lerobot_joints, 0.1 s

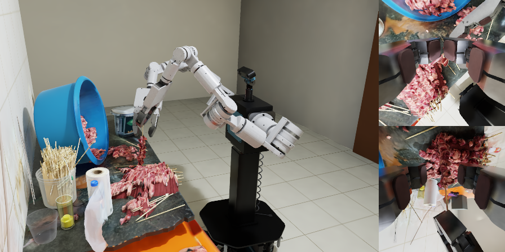R joints 36 85 121 50 11 54 116, 650 50 972, 29 66 -70, -92 40 0, 70. L joints -37 97 -27 -30 -89 100 -8, 671 101 1045, 41 -33 -85, -64 -77 0, 14. Torso joints 10. Base. Head 0 26. Camera 885 1754 1640, -26 -90 -34, -96 28 0
{"right_j1.pos": 36.5, "right_j2.pos": 85.0, "right_j3.pos": 121.4, "right_j4.pos": 50.4, "right_j5.pos": 11.4, "right_j6.pos": 54.2, "right_j7.pos": 116.1, "right_grip.pos": 69, "left_j1.pos": -37.4, "left_j2.pos": 97.2, "left_j3.pos": -27.4, "left_j4.pos": -30.4, "left_j5.pos": -89.3, "left_j6.pos": 100.5, "left_j7.pos": -8.4, "left_grip.pos": 14, "t1.pos": 10.2, "forward.pos": 0.0, "left.pos": 0.0, "turn_left.pos": 0.0, "pan.pos": 0.0, "tilt.pos": 26.3}

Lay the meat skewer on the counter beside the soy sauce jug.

{"right_j1.pos": 35.7, "right_j2.pos": 85.4, "right_j3.pos": 121.5, "right_j4.pos": 50.7, "right_j5.pos": 11.6, "right_j6.pos": 52.9, "right_j7.pos": 115.8, "right_grip.pos": 72, "left_j1.pos": -37.4, "left_j2.pos": 97.2, "left_j3.pos": -27.4, "left_j4.pos": -30.4, "left_j5.pos": -89.3, "left_j6.pos": 100.5, "left_j7.pos": -8.4, "left_grip.pos": 14, "t1.pos": 10.2, "forward.pos": 0.0, "left.pos": 0.0, "turn_left.pos": 0.0, "pan.pos": 0.0, "tilt.pos": 26.3}
